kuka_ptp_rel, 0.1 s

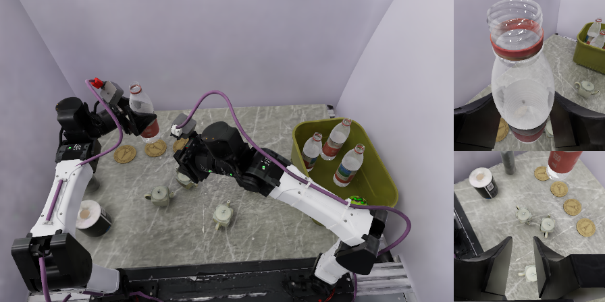R joints 55 92 102 -36 -3 -2, 253 82 363, 47 77 -43, 86 -51 2, 31. L joints 3 86 79 4 53 4, 435 195 381, 64 -77 -3, -77 -63 -3, 59. Camera -124 -5 955, 57 -4 -82, -6 -100 0

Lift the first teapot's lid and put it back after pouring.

R: PTP_REL {A1 0.07, A2 1.37, A3 0.05, A4 0.36, A5 0.05, A6 -0.03}
R: GRIP(29.9)
L: PTP_REL {A1 0.72, A2 0.42, A3 0.57, A4 -0.25, A5 0.59, A6 0.03}
L: GRIP(54.2)
